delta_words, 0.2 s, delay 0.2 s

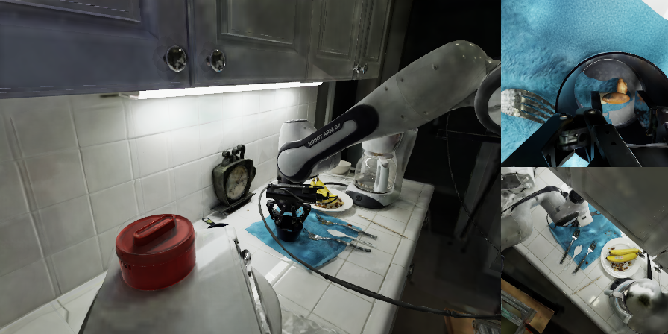R 124 479 748, 0 100 0, -98 0 19, 31. Camera 506, 1 34 94, 100 -2 0

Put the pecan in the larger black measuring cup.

R right 2 up 19 near 1 tipaway 0 close 1
